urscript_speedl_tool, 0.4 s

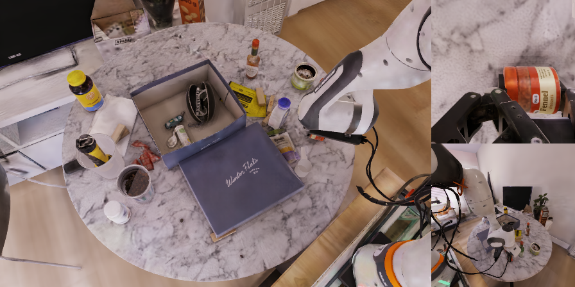R 345 867 468, 0 100 0, -95 0 30, 47. Camera 884, -1 89 45, 100 1 0

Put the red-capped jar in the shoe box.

speedl(in_tool([0.005, -0.003, 0.000, 0.00, 0.00, 0.00]), a=5)
rq_move(235)
